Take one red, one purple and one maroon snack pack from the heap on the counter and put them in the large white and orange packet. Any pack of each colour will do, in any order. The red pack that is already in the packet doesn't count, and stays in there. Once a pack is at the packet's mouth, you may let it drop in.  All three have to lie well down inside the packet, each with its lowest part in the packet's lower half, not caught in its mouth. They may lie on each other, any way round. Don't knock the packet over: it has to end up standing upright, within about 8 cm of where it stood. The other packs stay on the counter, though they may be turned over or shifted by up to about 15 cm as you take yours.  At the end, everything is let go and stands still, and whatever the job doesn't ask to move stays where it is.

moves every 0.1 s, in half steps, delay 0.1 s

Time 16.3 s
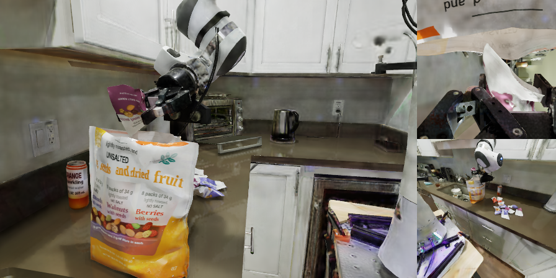C513 R466515363453537420586499449060e583423364

hold
R504498500
R505496498
R503496497
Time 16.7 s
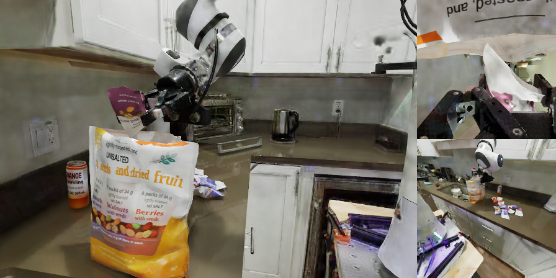C513 R466515363453537420586499449060e582423364

R503496497
R503496497
R503496499
R503496499
R503496499
hold
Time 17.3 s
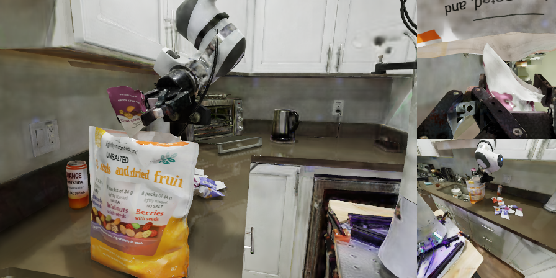C513 R466515363453537420586499449060e582423364

hold
hold
hold
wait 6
R502502501500500500528
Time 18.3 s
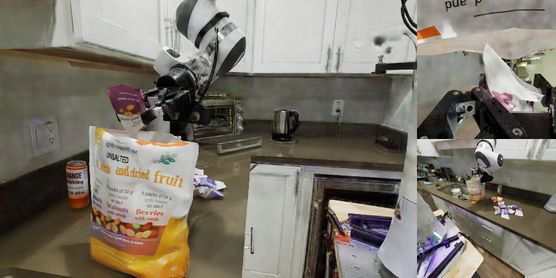C513 R466514363453537420586499449060e583423364

R502502501500500500528
R502502501500500500528
R502502501500500500521
R502502501500500500511
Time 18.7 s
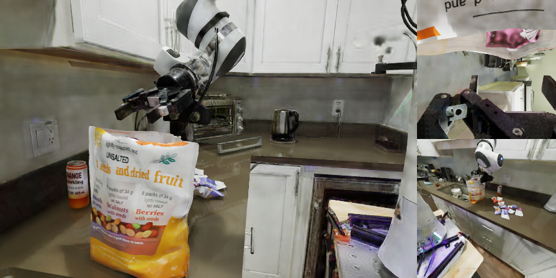C513 R466514363453537420586499449082e583423364

hold
hold
hold
hold
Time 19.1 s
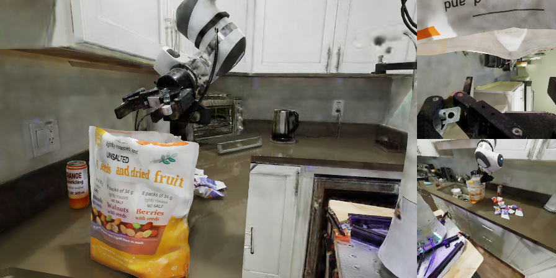C513 R466514363453537420586499449088e583423364

R516502527503502499495
R527502555508504496495
R540502577510504495500
R539500563510502495500
R539500563514504492500
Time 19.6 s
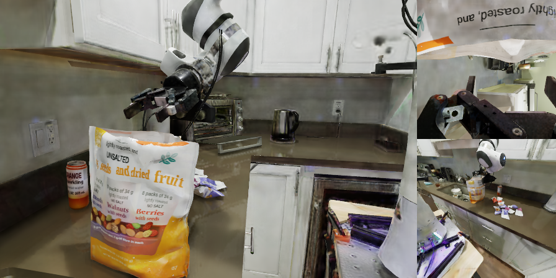C513 R470515372450539423584500446083e584423365

R540504566518508485500
R543508575522510480500
R533508561519510483500
R531510567521512482500
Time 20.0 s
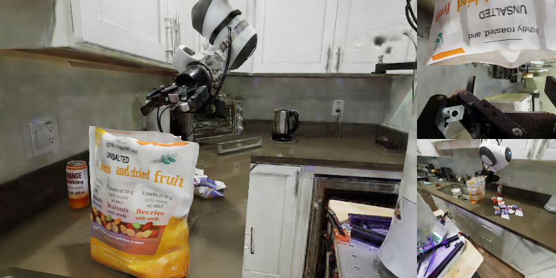C513 R474515381450546427582499443083e587422365

R531516573522514480500
R535520583525516477500
R526516567520512482500
R525518571520512482500
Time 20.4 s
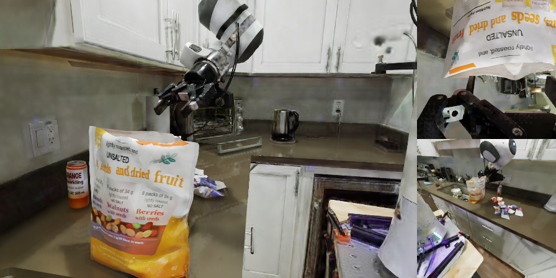C513 R480516393450557435578498438083e590421364

R523524577523514479500
R523530589525516477500
R514520571521512482500
R509526574521514482500
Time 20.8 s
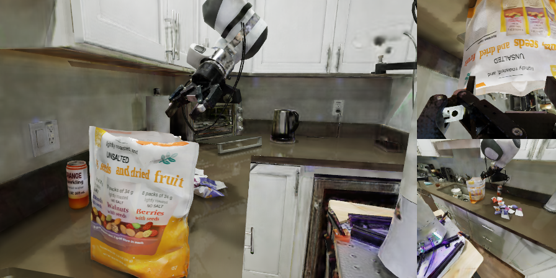C513 R484520402451566443574498433083e591421364

R504534582523514479500
R502542592525516477500
R496534575520512482500
R486548572520512482500
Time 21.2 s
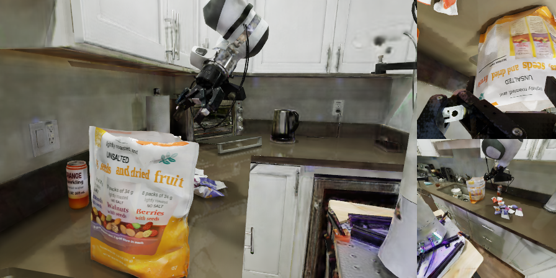C513 R486524411453575453569498428083e591421364

R477562575521514478500
R470576581524516475500
R469560561518512481500
R462564556518512481500
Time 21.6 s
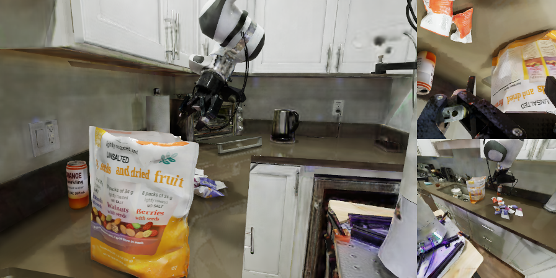C513 R487532420457583463564499423083e588422367

R461568560521512478500
R460578568524514475500
R461560554520510482500
R458564555520512482500
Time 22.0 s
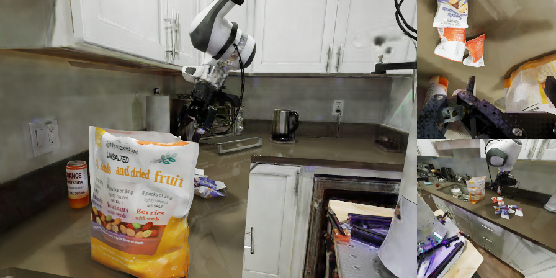C513 R485541427464589473558499419083e582424370

R459570559521514478500
R459576564524514477500
R456584567522514474500
R455588569522514474500
